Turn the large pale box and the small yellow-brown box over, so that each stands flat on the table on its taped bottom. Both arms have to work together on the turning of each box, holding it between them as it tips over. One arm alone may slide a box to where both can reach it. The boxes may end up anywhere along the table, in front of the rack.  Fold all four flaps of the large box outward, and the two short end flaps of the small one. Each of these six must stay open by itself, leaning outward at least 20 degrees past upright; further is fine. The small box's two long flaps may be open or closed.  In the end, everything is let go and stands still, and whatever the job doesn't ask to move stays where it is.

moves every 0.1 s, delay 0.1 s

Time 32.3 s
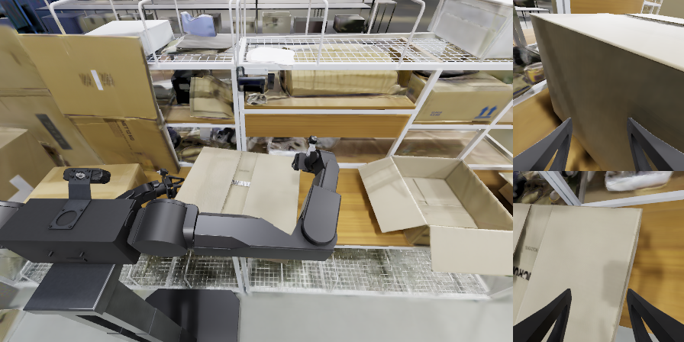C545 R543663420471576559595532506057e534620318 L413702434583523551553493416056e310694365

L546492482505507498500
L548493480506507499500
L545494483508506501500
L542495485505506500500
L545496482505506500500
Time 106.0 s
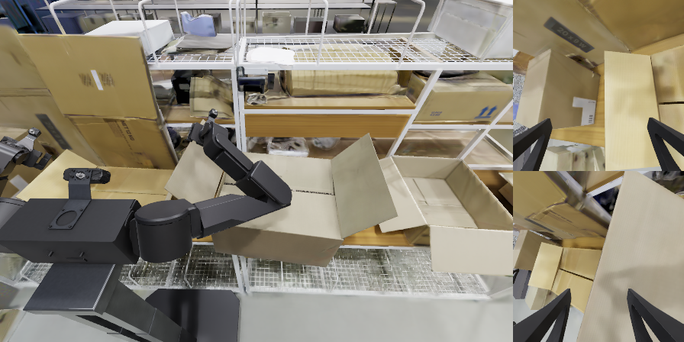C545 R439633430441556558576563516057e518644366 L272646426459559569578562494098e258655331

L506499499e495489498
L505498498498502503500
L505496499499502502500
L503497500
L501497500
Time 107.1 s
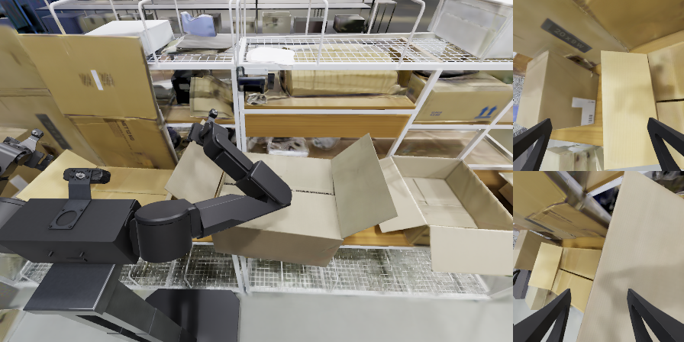C545 R439633430441556558576563516057e518644366 L274646426459560569577563492098e257652331

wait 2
R503501502501501500500e501501497
R510504506502503499500e504502492
R522509512503507498500e508503485
R538515520504511497500e514503475
R552520524505514495500e517502468
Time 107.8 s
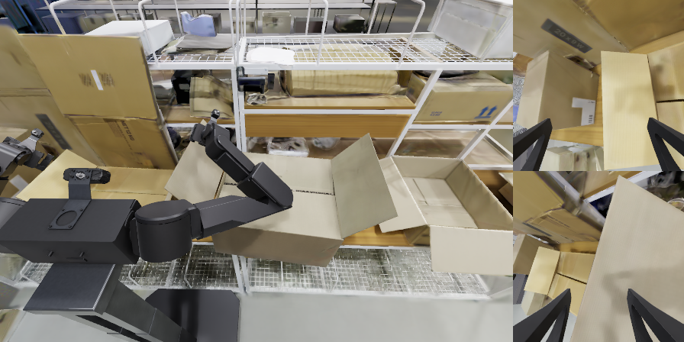C545 R444635434446554564578561515057e520644361 L274646426459560569578563492098e257652331

R565522525507518492500e519500462
R574525522508519490500e520496457
R582526518509518486500e521490453
R591526513509518482500e520483451
R595523507509516478500e519474451
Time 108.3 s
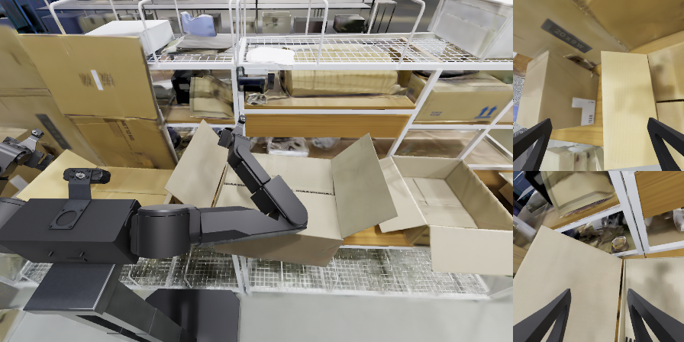C545 R479645443477548585591542501057e528640342 L274646426459560569578563492098e257652331

R594520500509513474500e516466452
R591515493508509471500e513457456
R583511488506503468500e509449462
R574506485504497466500e505441471
R562503484501492465500e499435482
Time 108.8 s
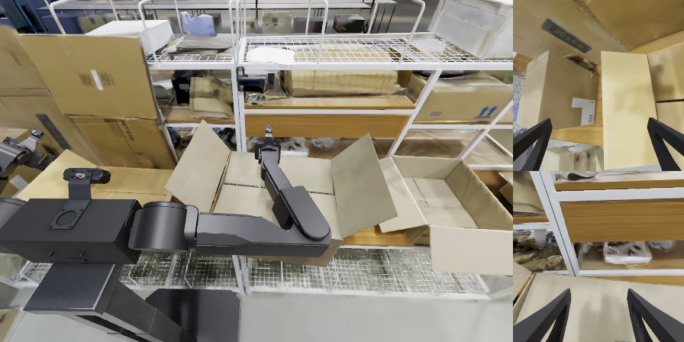C545 R517651440504535593600492499057e533620324 L274646426459560569578563492098e257652331

R548503485497486465500e494431495
R534501486494481468500e488432506
R519509487489474469500e482430522
R513514486484473473500e476433534
R504515487481472478500e472445543
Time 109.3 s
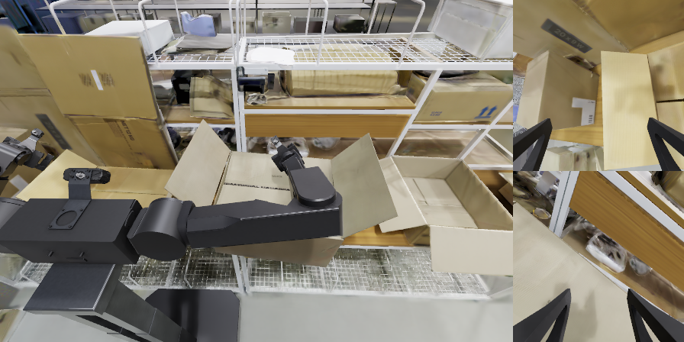C545 R527655431485548587575448541057e527589328 L274646426459560569578563492098e257652331

R498520486476473482500e468453553
R492522485474473486500e464463560
R490521485472475488500e461474564
R487521486470478491500e459485565
R484519488471480493500e458495565
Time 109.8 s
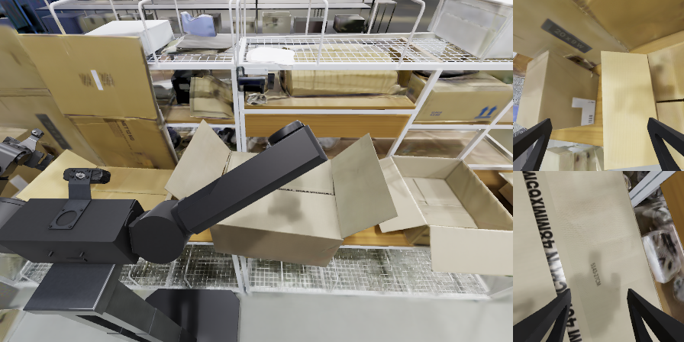C545 R520666421463584540534472590057e511573355 L274646426459560569578563492098e257652331

R483519490472484494500e457504563
R481518491472487496500e458511558
R480517494474489496500e460517553
R480516498477492496500e463520546
R480513499481493496500e467521538
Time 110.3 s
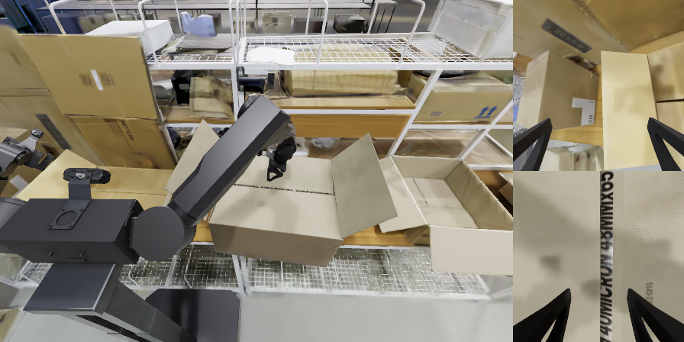C545 R510674414462592488514518597057e494576382 L274646426459560569578563492098e257652331

R481512501484494497500e471520531
R484511500487496497500e476518524
R487510502491497498500e482515518
R492506501495498499500e489509510
R497504502498498499500e495505505
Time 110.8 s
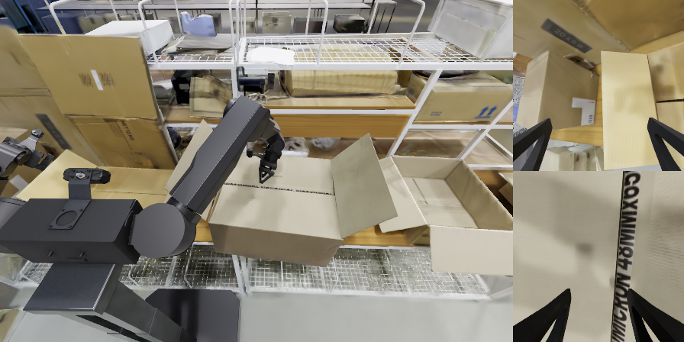C545 R504678414464588469510536593057e484583393 L274646426459560569578563492098e257652331

R498502501
R498502500
R499502500
R498502500
R498502500
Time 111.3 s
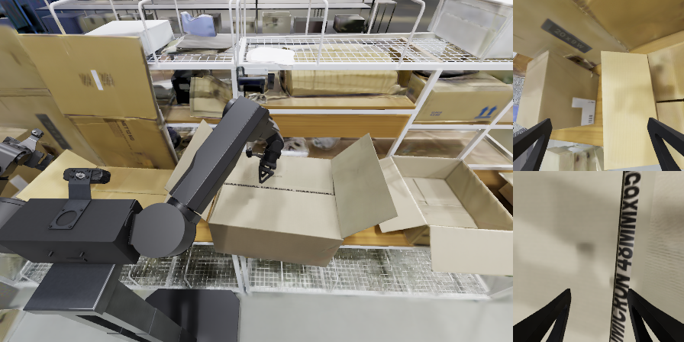C545 R504678414465588468509537592057e483584394 L274646426459560569578563492098e257652331

hold
hold
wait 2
R500512498494500500500
R500520496490500501500
R501523498491499500500
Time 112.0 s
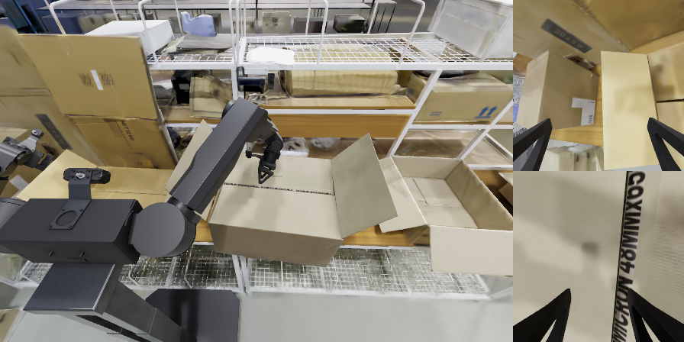C545 R503680414464586463508543590057e482587396 L274646426459560569578563492098e257652331

R503516500494500500500
R502511504496500500500
R502511503496500500500
R501510501497500500500
R502507501498500499500
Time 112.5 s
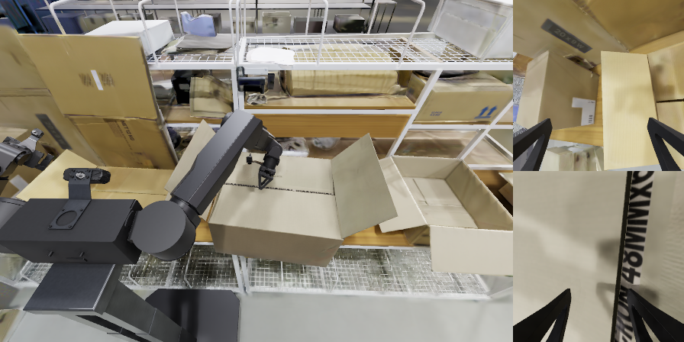C545 R503689412463580452507553584057e479600402 L274646426459560569578563492098e257652331

R502505501
R502506501499499499500
R502507501498500500500
R502507501
R502505501
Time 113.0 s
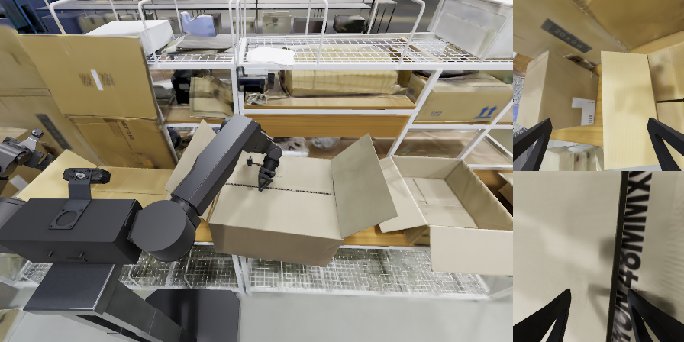C545 R503691413462578450507556582057e478604403 L274646426459560569578563492098e257652331

R503504500
R503503500
R503503500
R503504500
R502504500
R503503500
R503503500
R502504500
R503503500
R503503499
R502504500
R503503500
R503500500
R502496500
R501497493
R500498487
R499499480
R498499477499502502500
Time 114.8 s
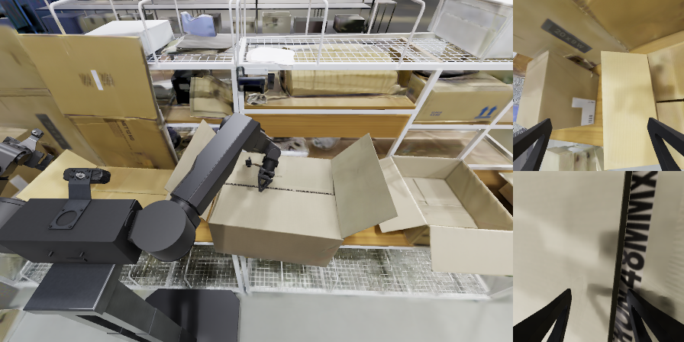C545 R503692411466579449506556583056e478602403 L274646426459560569578563492098e257652331

R500479482499502503500
R500458493501502503500
R500444492505505504500
R500444484507508508500e517443468
R500445473507510511500e523444459
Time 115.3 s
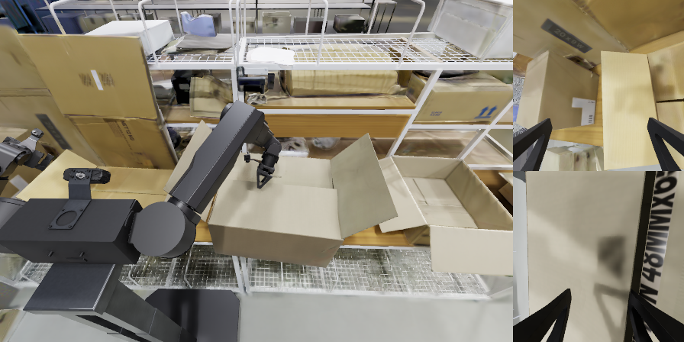C545 R501674406459579455506551586057e482586395 L274646426459560569578563492098e257652331

R500449466505509510500
R499470474503507507500
R500490485500504504500
R499502492498501502500
R500503493
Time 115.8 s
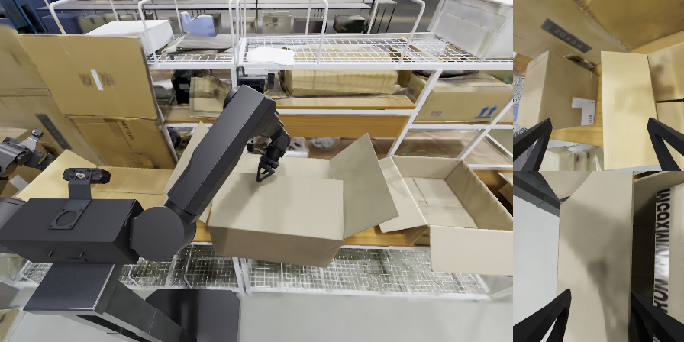C545 R500661400450579464509546588057e487570383 L274646426459560569578563492098e257652331

R500503493
R500503493
R500502495
R501501496
R501500498
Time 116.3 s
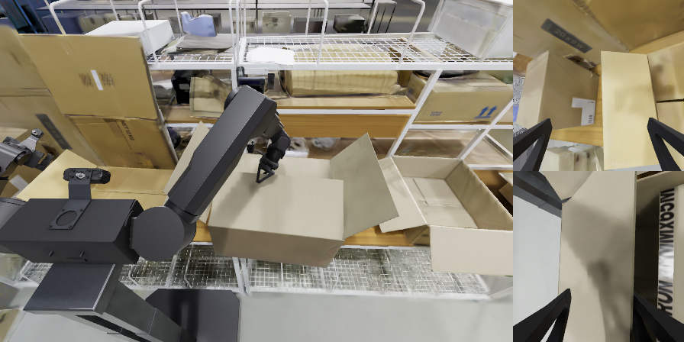C545 R500661399449578463509547588057e487570383 L274646426459560569578563492098e257652331

hold
hold
hold
R502501501501499500500
R502503502501498500500
R517505502501497497500
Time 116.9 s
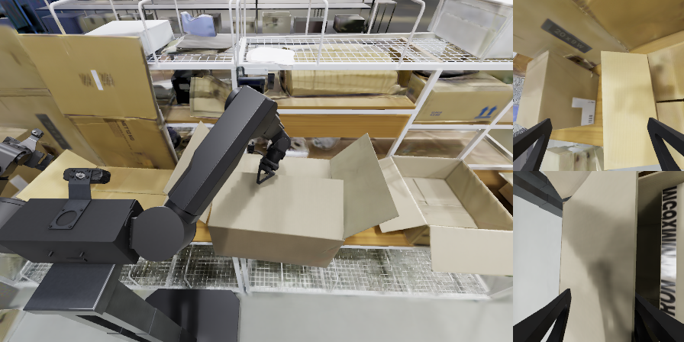C545 R501662398449578463509548588057e488571383 L274646426459560569578563492098e257652331

R531506502503495494500
R533506504504497493500
R535503502504498492500
R537502502504497492500
R535502501504498493500
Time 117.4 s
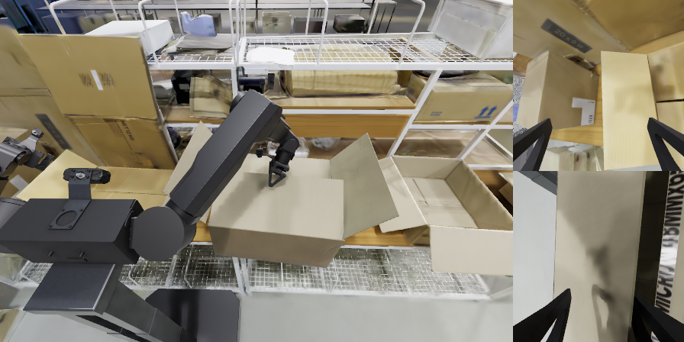C545 R516664396461584461506544590057e492573381 L274646426459560569578563492098e257652331

R536501502505498492500
R538501502505497491500
R536500502505498492500
R520488494506502498500
R506476487507506504500
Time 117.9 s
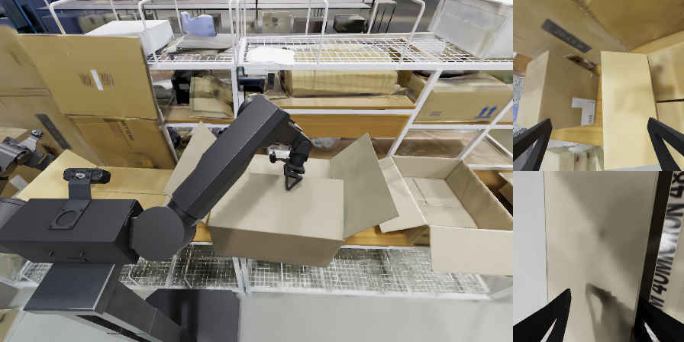C545 R529666393471589464507540592057e496574377 L274646426459560569578563492098e257652331

R498466480510507508500
R497467475510507509500
R495468468511507511500
R495468464511508511500
R495473464511507509500
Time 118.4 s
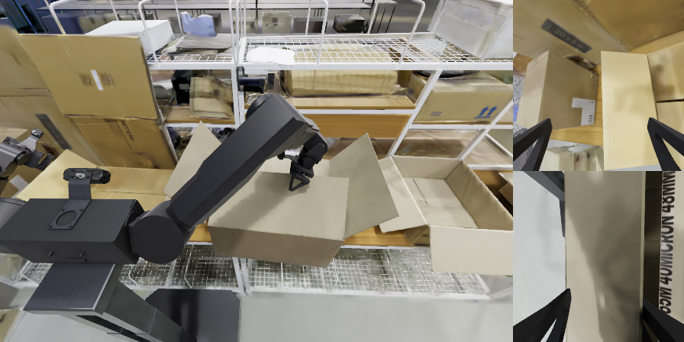C545 R529651382456588483514526596057e503562356 L274646426459560569578563492098e257652331

R496479466510505506500
R494483470508504506500
R494487468507504505500
R495490465508503503500
R495490466508504502500
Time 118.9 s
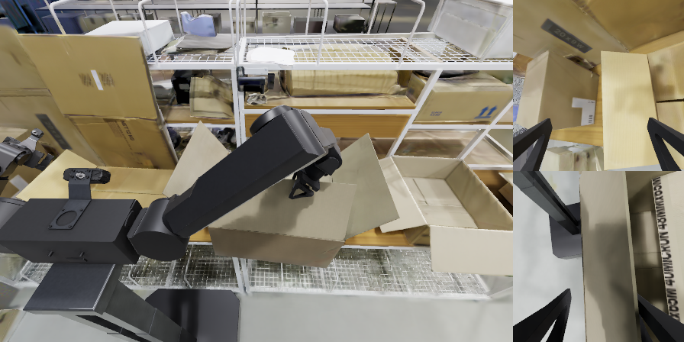C545 R526642364446584503521510597057e505554328 L274646426459560569578563492098e257652331

R494491466507504500500
R494491464507504499500
R494490466508504499500
R495495466509504499500e488497451
R495501463508505499500
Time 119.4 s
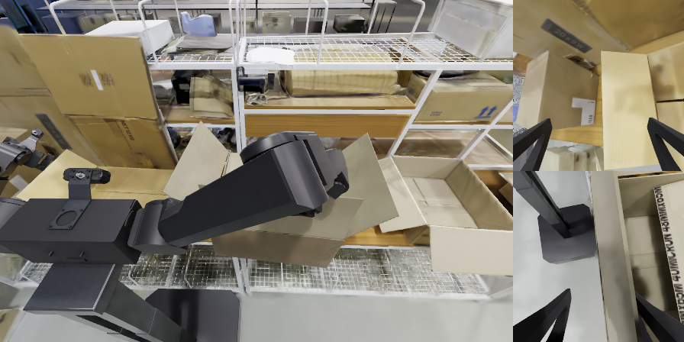C545 R524640348447583517526498596057e501552306 L274646426459560569578563492098e257652331

R494502464508505499500
R494505463507505498500
R494508464509505498500
R494508466509505498500
R494511468509506497500
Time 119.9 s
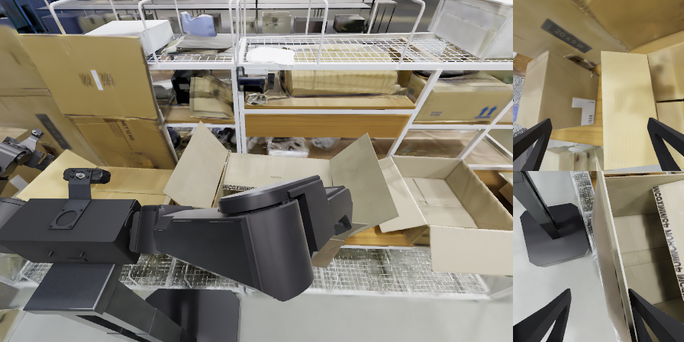C545 R521644331451581532533483593057e495555286 L274646426459560569578563492098e257652331

R495514469510506496500
R495514470510507496500
R497494478506505498500
R498473485502502499500
R503464488501501497500
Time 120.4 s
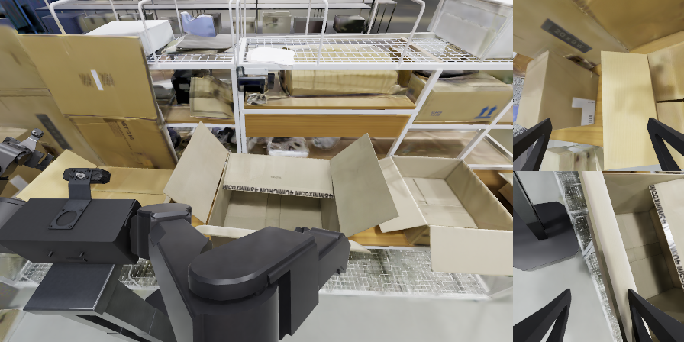C545 R518648321456578544538472588057e489559271 L274646426459560569578563492098e257652331

R505463487499502496500
R507476491499502496500e482485504
R509488495499502496500
R508495497500502498500
R507495497
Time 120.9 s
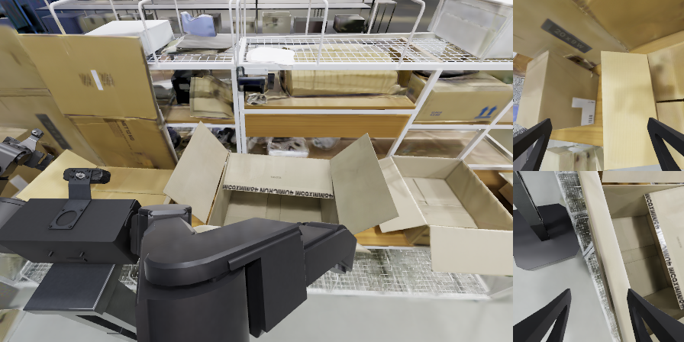C545 R517638318456579543538472588057e481553272 L274646426459560569578563492098e257652331

R507495498500502497500
R506495498500502497500
R504496498
R503496498
R502498499
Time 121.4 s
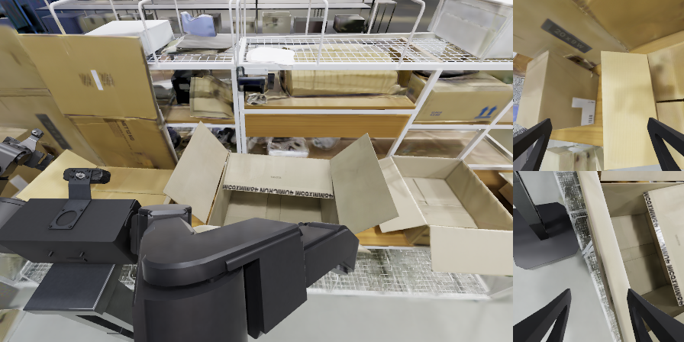C545 R518637317458579544539472588057e481552273 L274646426459560569578563492098e257652331

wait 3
R500498502e500498502
R501494510501498499500e501494509
R502489521503496498500e501488520
R502486532504494497500e503483531
R501486541504493496500e504480542
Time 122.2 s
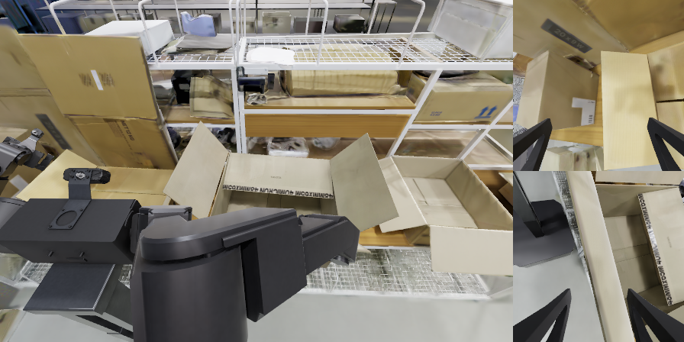C545 R519632324460579546534467588057e480548281 L274646426459560569578563492098e257652331

R500487551505491496500e505479551
R497491559505490497500e508481559
R495496567507490498500e509486566
R492501571507491498500e509490571
R490508572507492499500e509496574
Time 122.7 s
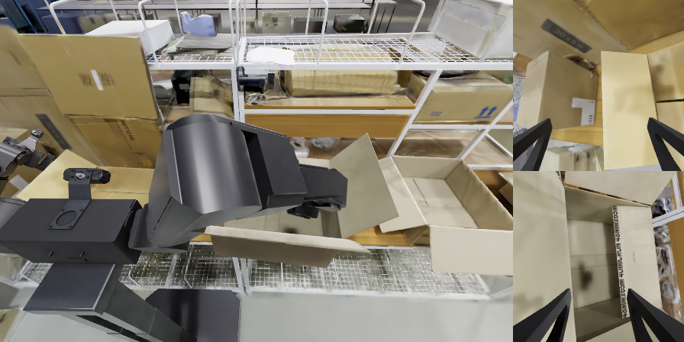C545 R520626356460576551518452586057e482540309 L274646426459560569578563492099e257652331

R487514573508492501500e509504575
R486522571507493502500e510511575
R486529567507495502500e510517572
R486533560508498502500e509523567
R487536552507500503500e509527561
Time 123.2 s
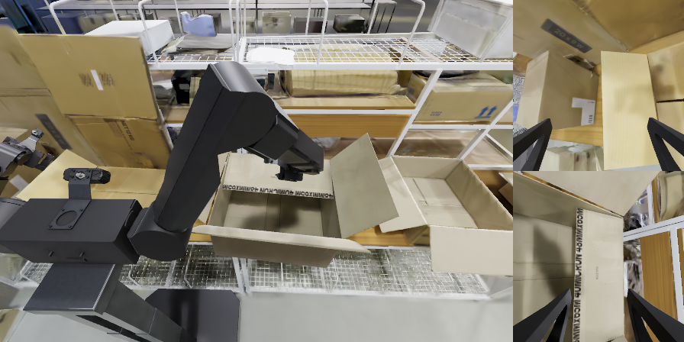C545 R516632389457568560510438578057e485542341 L274646426459560569578563492098e257652331

R488538543505501503500e508530555
R491538536505502503500e509531546
R494535528504503503500e509529538
R497530520503503502500e509526529
R499523513502502502500e507520520
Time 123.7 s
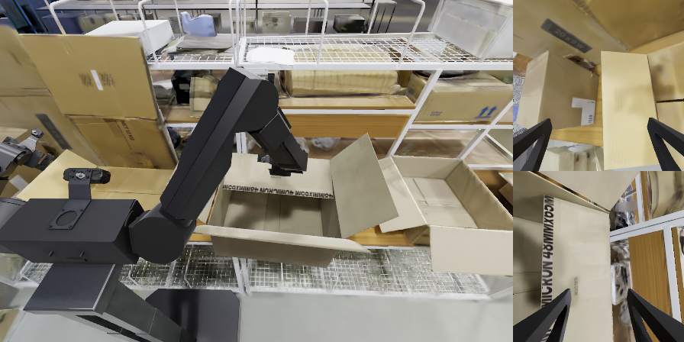C545 R512647410458561568512430570057e488555366 L274646426459560569578563492099e257652331

R500515506502502502500e507513510
R502508501e506507503
R501504498
R501503498
R501503497
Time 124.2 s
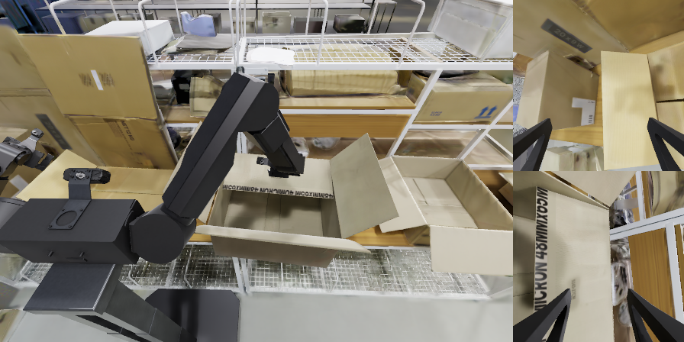C545 R512651413459559570513428568057e489559371 L274646426459560569578563492099e257652331

R501503497
R501503498
R501503498
R500502498
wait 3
R501515499500500500515
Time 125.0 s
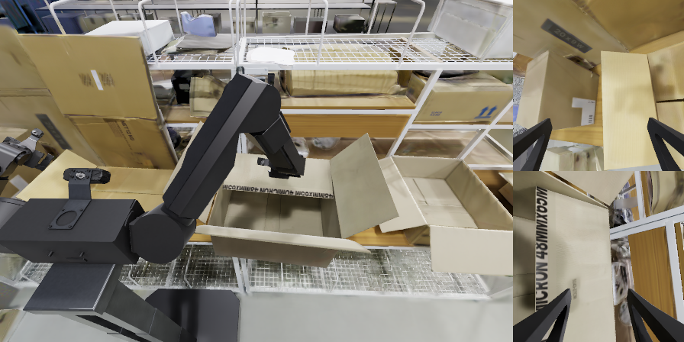C545 R513652413459559570514428568057e490561371 L274646426459560569578563492099e257652331

R502530499500500500515
R501540496498500501509
R501539497499500501512
R501535501500499500511
R502534502500499500506
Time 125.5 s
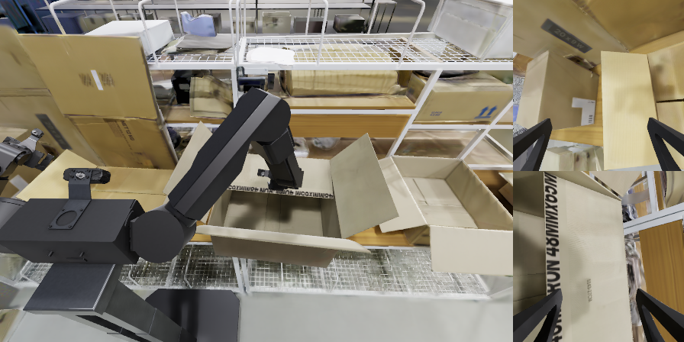C545 R513669412460558571516428568081e498573375 L274646426459560569578563492099e257652331

R502534503
R502535505
R502532504
R502532505
R501533507
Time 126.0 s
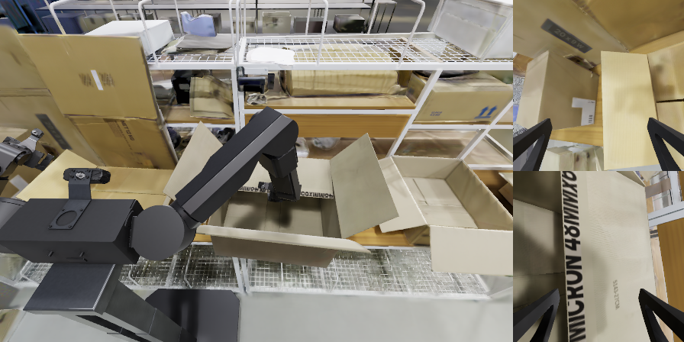C545 R514684413460558571517429568081e504586379 L274646426459560569578563492099e257652331

R501528506
R502520503
R502514504
R502507510
R503502515
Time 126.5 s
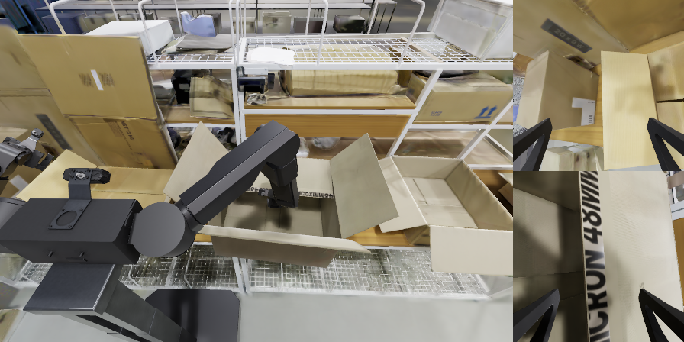C545 R514696414460558570517429568081e506597382 L274646426459560569578563492099e257652331

R503495522
R503495523501498498500
R501495522501498498500
R500494525502498498500
R498483516501498498500
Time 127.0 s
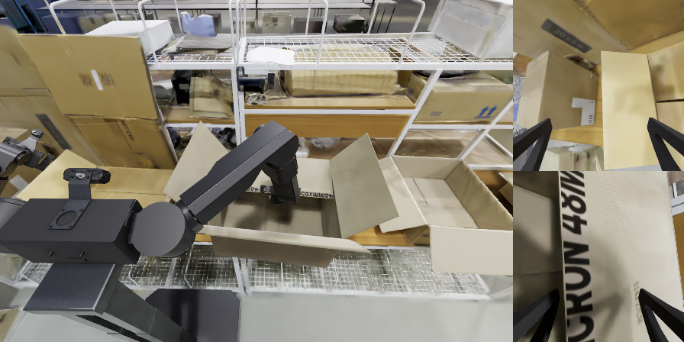C545 R516696422460558571517429568081e505596383 L274646426459560569578563492099e257652331

R498472507501497498500
R497458505502498499500
R495454506
R495446511502498499500
R496440516502497498500
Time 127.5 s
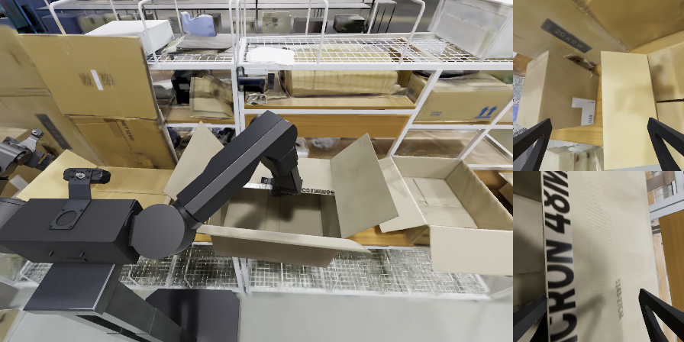C545 R517684421460560570518430569081e502587381 L274646426459560569578563492099e257652331

R497435522504497497500
R498434526505498497500
R500436531506499495500
R502437535507500493500
R504440540509500492500
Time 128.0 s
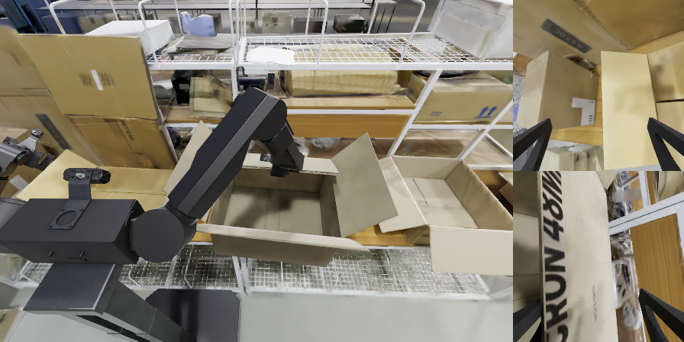C545 R516657431461558571516428568081e492568377 L274646426459560569578563492099e257652331

R504441543510501491500
R505448548510502490500
R501450554510501491500
R501459552509501492500
R501471547507501493500
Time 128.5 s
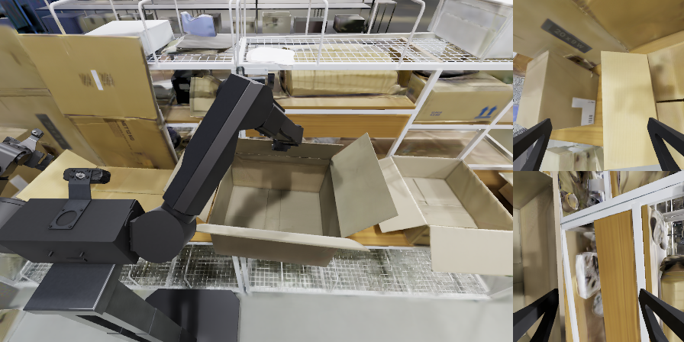C545 R520639449471554579512420559081e484563379 L274646426459560569578563492099e257652331

R501482541505501495500
R500486542505501495500
R500487544505502494500
R498489545505501494500
R498493544505501495500
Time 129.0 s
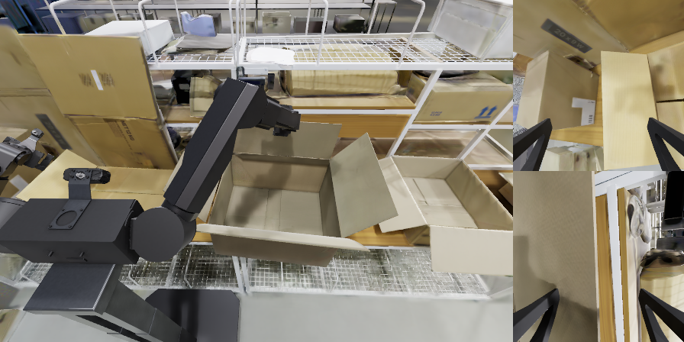C545 R523635469480550585510415552081e481571387 L274646426459560569578563492099e257652331

R498497544505502495500
R497499543505502495500
R496503542505502496500
R496506541505502496500
R495509540505502496500
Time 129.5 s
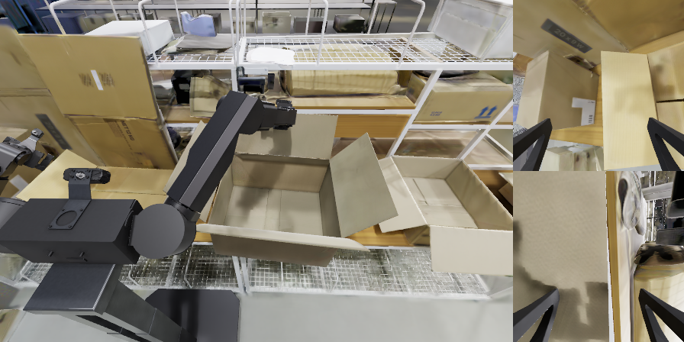C545 R527639485488546588511412547081e479581395 L274646426459560569578563492099e257652331

R491495514504500497500
R488481487503498498500
R488472470
R490479478
R491480473498499500508
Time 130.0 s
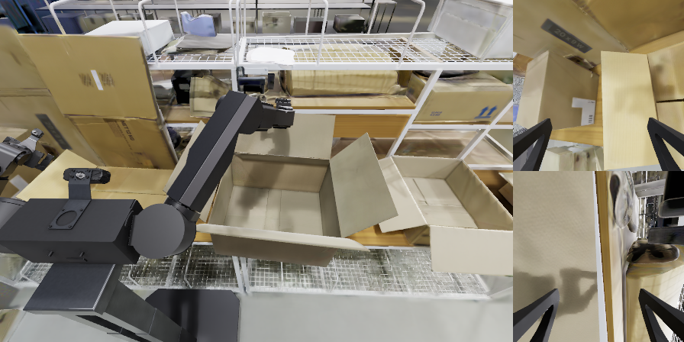C545 R526635483491540591511409541081e479578392 L274646426459560569578563492099e257652331

R491470465498499499508
R493452458500499499511
R492448460501498498507
R492457458500499499509
R494460456499500500506
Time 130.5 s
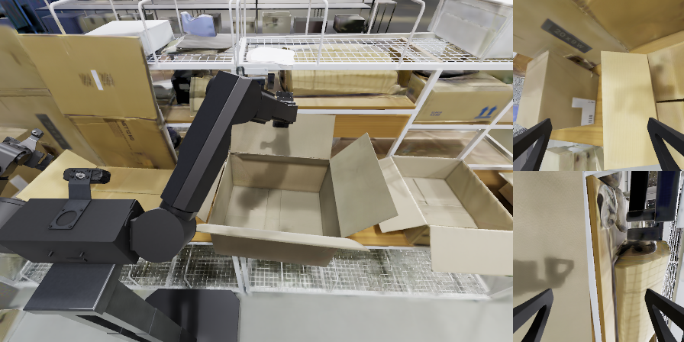C545 R524621467491542590510410543095e477562382 L274646426459560569578563492099e257652331

R495473473
R495484491
R494497499
R494498500
R494497500
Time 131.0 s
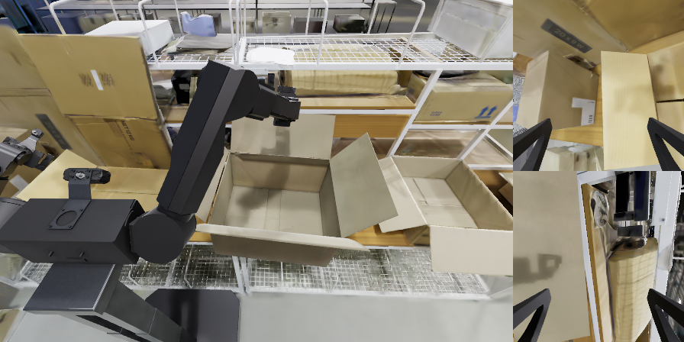C545 R524613458492541591511410542099e475553373 L274646426459560569578563492099e257652331

R494497500
R495497500
R498497500
R499498500
R499498500
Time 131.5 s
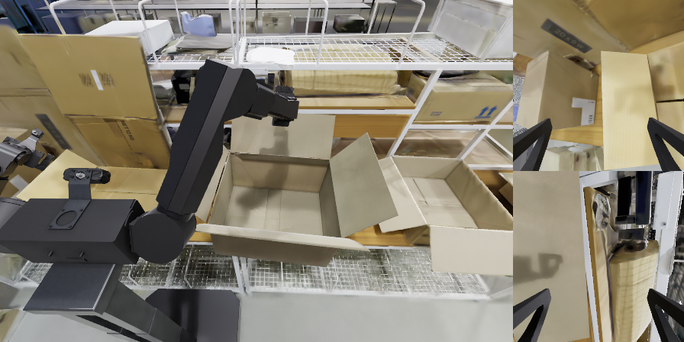C545 R523613458491542590509410543099e474553373 L274646426459560569578563492099e257652331

R499498500
hold
R500498500
R500498500
R500498500
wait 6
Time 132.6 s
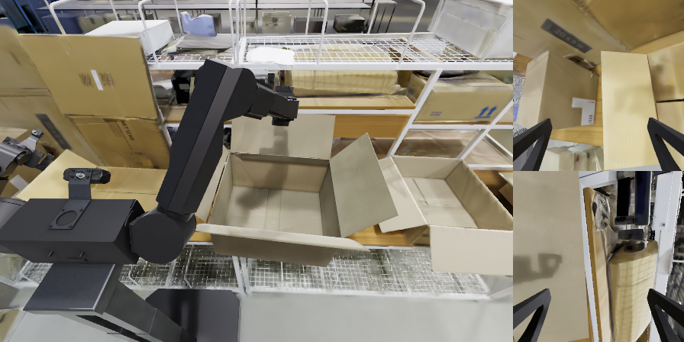C545 R523613458491542590509410543099e474552373 L274646426459560569578563492099e257652331

hold
hold
hold
hold
hold
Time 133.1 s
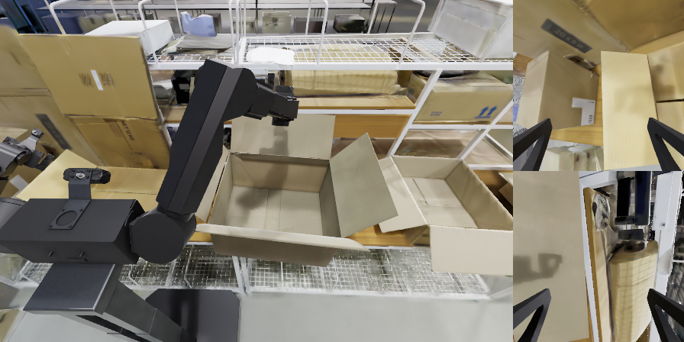C545 R523613458491542590509410543099e474552373 L274646426459560569578563492099e257652331

hold
hold
hold
hold
hold
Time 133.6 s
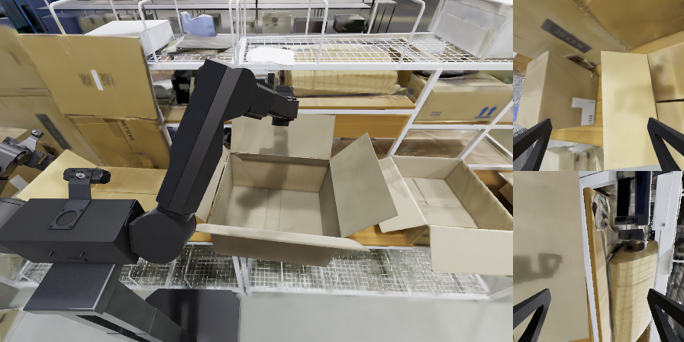C545 R523613458491542590509410543099e474552373 L274646426459560569578563492099e257652331

done
